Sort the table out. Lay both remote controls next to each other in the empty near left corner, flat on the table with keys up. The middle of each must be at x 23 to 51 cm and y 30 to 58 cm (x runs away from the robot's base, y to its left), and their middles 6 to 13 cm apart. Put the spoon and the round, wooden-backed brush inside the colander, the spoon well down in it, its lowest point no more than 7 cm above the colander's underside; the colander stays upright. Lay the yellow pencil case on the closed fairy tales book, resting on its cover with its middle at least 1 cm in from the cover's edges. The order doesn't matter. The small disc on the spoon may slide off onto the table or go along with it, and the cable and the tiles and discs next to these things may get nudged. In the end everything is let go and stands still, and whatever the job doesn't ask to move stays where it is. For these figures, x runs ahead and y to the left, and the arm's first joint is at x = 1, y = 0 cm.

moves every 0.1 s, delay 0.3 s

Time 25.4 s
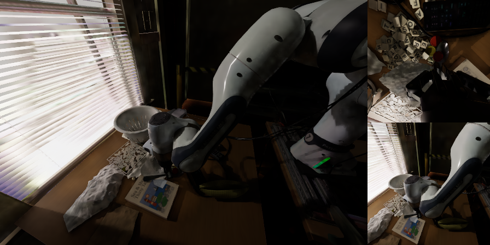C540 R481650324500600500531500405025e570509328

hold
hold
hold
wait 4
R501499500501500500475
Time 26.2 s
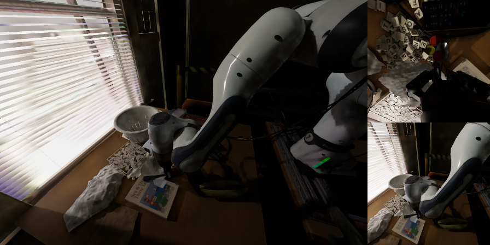C540 R481650324500600499531499405025e570509328

R501499500501500500475
R501499501501500500477
R501499502501500500487
R501499503501500500491
R501499503501500500491
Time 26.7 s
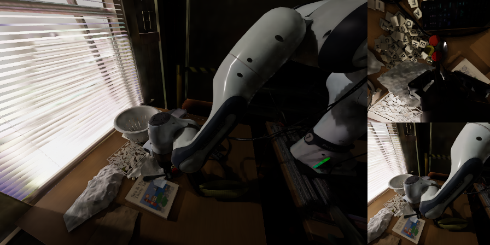C540 R481650323500600499531499405009e570509328

R501499502501500500491
hold
hold
hold
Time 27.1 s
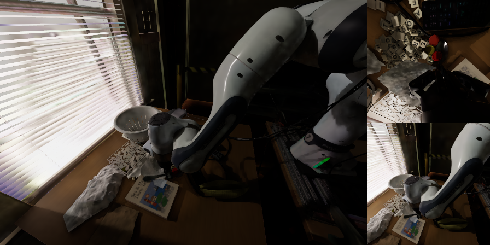C540 R481650324500600500531500405009e570509328

hold
R501487501
R501475501
R500457503
R500443505
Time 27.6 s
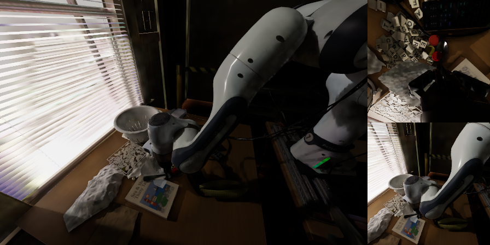C540 R481650324500600500532500405009e571508328

R497433514501501501491
R494427522501501503491
R489430533502501505491
R487435540503500505491
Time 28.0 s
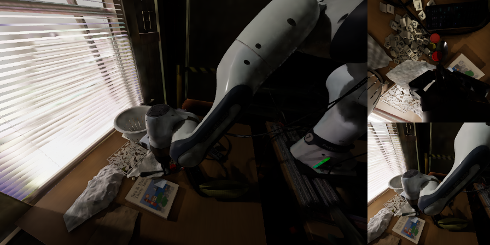C540 R477638325497600500531501405009e574502329

R483440545503500506491
R481444548503499506491
R477450552503499507491
R472455554503499507491
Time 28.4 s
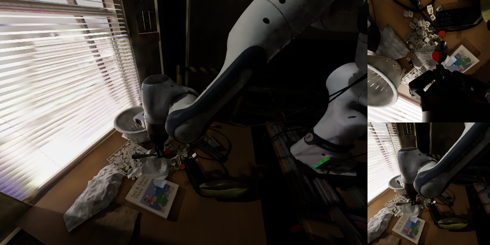C540 R470615337487599503527506404009e580491332

R465463558503499508491
R459470561504498509491
R455482563504498509491
R450491565504499509491
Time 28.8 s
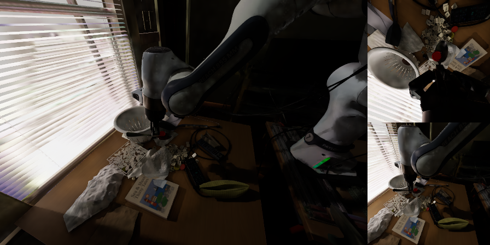C540 R464602350480598505525510404009e583488336

R447502564503499509491
R445508562503499509491
R448511555502498509491
R450511549501498508491
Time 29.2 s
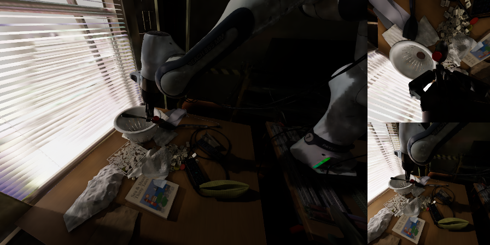C540 R452595372470595509522517404009e580492343

R455509539500498507491
R458507534499498507491
R465506525499498506491
R470505520498498505491
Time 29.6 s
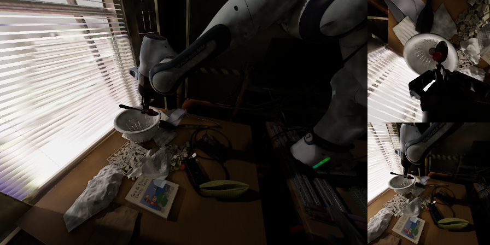C540 R443597386464593513521521404009e575501348

R478505513498498503491
R483504507498498502491
R487504503498498501491
R490503501
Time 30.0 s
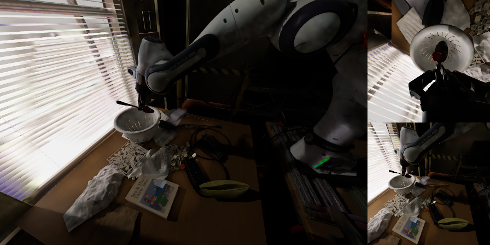C540 R437598392461591513520522405009e572507351

R491503501
R493504502
R493503502
R494500503
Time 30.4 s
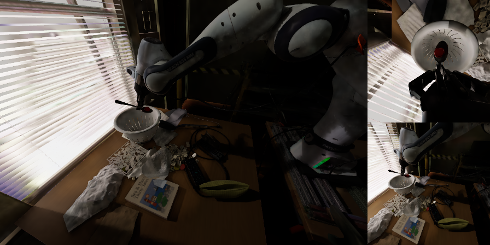C540 R436598392460591513520522405009e571510352

R495497502
R497495500
R498496498
R500498498
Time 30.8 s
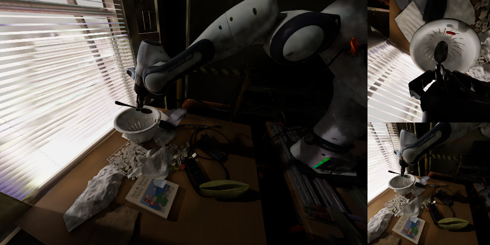C540 R435600393460591511521521404009e571512353

R501500498
R502501499
R502501500
R502501500
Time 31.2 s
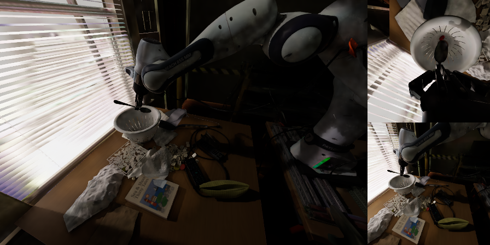C540 R434598393460591511521521405009e571512354

R502501500
R502501500
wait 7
R501498500
R500498500
R500511501
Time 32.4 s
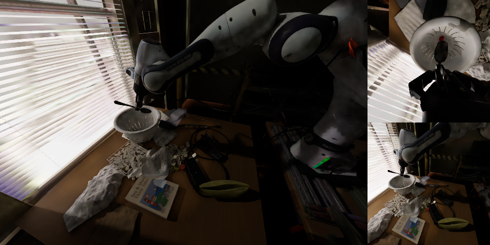C540 R434599392460591510522520404009e570513354

R499524502501501501491
R497541504
R494553505501501503491
R492558506501501504491
R490557506501501504491
R489550506501501504491
R486542507500501504491
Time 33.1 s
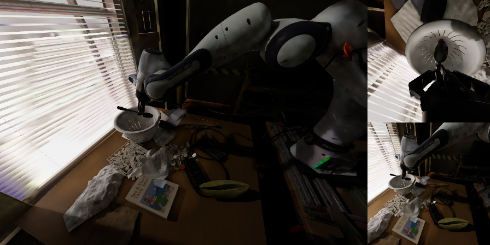C540 R435612393461591511521521405009e569518354

R485535508500501505491
R484531508500501505491
R485526508500501505491
R486523508500501504491
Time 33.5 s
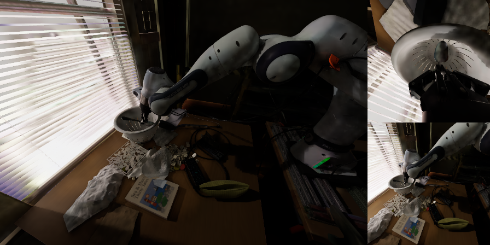C540 R436627393460591512521522405009e567527354

R486518507500501504491
R487514507500501504491
R488509507500501504491
R489505506499501504491
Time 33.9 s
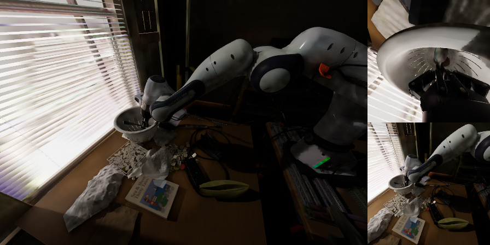C540 R435634393460591512521522405009e566533355

R490502506499501504491
R491501506499501503491
R492501505499501503491
R492501505499501503491
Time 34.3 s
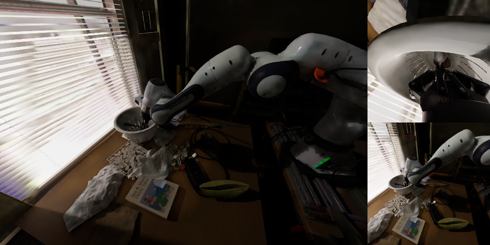C540 R434636394459590512521523405009e566537355

R493501504499501503491
R493500502
R495499501
R496498499
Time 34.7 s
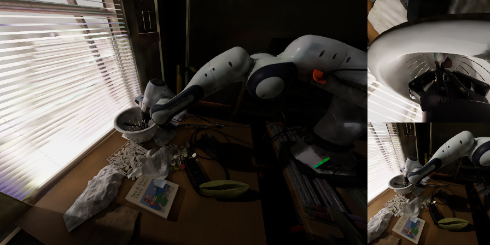C540 R433636395458590512521523405009e566538355

R498498498
R499498498
hold
hold
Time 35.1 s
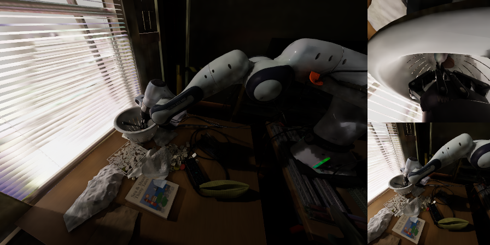C540 R432636395456589512520522405009e566541356

hold
hold
hold
hold
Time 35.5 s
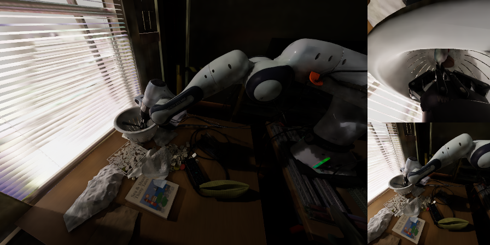C540 R432636395456589512520522405009e566541356

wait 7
R502500500500500499540
R502500500500500499540
R502500500500500499540
R502500500500500499531
R502500500500500499522
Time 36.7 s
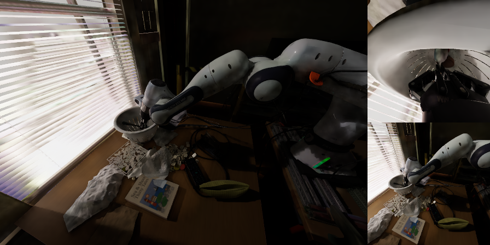C540 R432636395456589512520522405019e566541356

R502500500500500499514
R502500500500500499505
hold
hold
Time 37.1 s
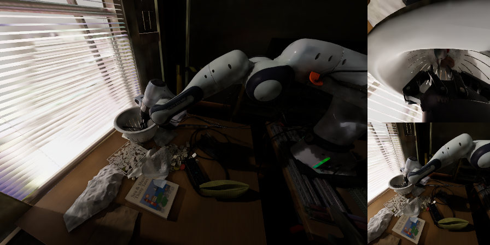C540 R432636395456589512520522405050e566541356

hold
hold
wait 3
R505488498
R509475497
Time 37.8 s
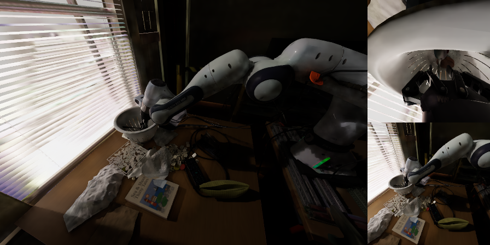C540 R432636395456589512520522404050e566540356

R516455494500500498500
R522439491
R530426488500500497500
R538420485500500496500
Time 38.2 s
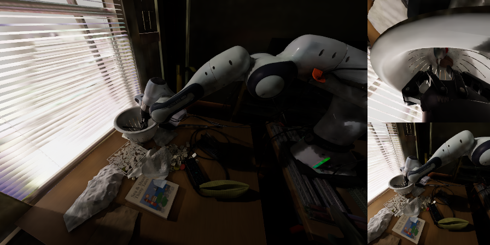C540 R434629394458590511520522404050e567530355

R551429473498501494500
R562439461497502491500
R571462447496503489500
R575479438496504488500
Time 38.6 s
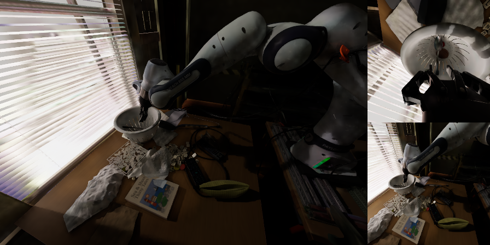C540 R439609392459590511520521404050e571512352

R576493434496505488500
R575499434496506489500
R573502437496506490500
R571502440497506491500
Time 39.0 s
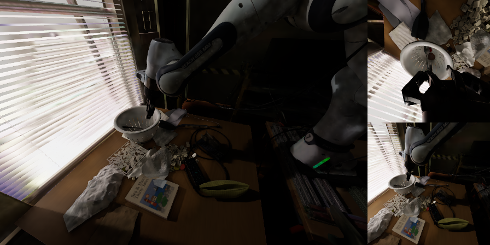C540 R458600375470595508519514403050e581491345

R570504443498505492500
R569506444498505493500
R567510445498504494500
R565512446498504495500
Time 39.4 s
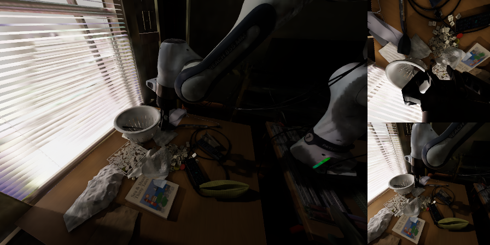C540 R482603353483599504515507401050e593478337

R563515448499504497500
R559516449499504499500
R557518449499504500500
R555518448499504500500
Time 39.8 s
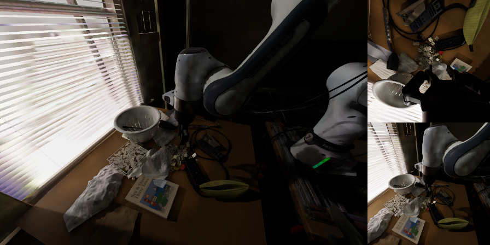C540 R502608339493600503512503401050e600473333

R550516450499504500500
R545514452499503501500
R536511457499503502500
R530510461498503502500
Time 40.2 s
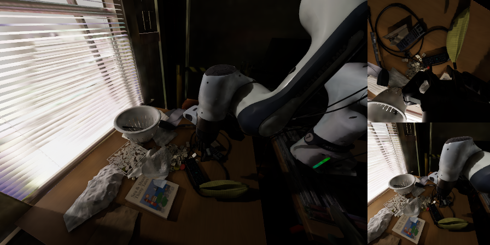C540 R524616323499600502508502400050e607469330

R522507467498502502500
R515505471498502503500
R506502476498502503500
R501500479498502504500
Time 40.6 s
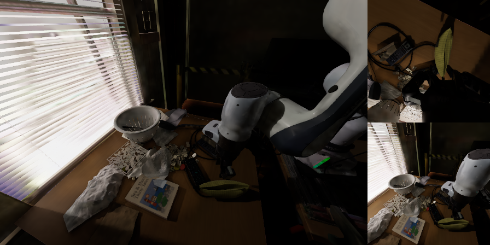C540 R540622312503600502506502400050e610468327

R493498484498502504500
R487496488498502505500
R484495490498501505500
R482494491498501505500
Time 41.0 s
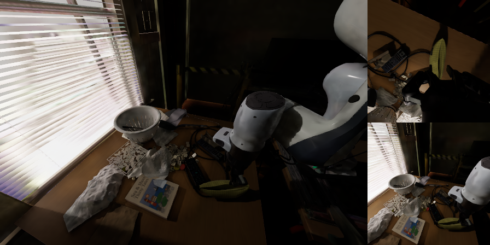C540 R546624308504600502505502400050e611467326

R482494491498501504500
R482494491498501504500
R484495492499501504500
R488497494
